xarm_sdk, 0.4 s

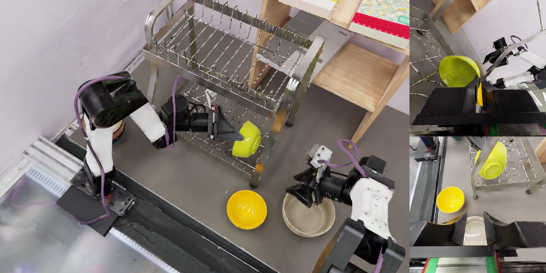R 264 -170 133, 3 91 -42, 100 -6 -6, 42. L 309 16 150, 47 -88 4, -48 -21 85, 5. Camera -165 -161 984, 43 27 -86, 53 -85 0
right.set_servo_cartesian([264.4, -169.6, 133.2, -171.7, -64.9, 78.8])
right.set_gripper_position(417)
left.set_servo_cartesian([308.6, 16.2, 150.4, 87.1, -31.7, 29.4])
left.set_gripper_position(51)

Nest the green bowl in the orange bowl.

right.set_servo_cartesian([260.2, -150.7, 137.7, -178.1, -72.1, 88.9])
right.set_gripper_position(419)
left.set_servo_cartesian([305.7, 14.6, 168.7, 82.3, -33.2, 30.9])
left.set_gripper_position(0)
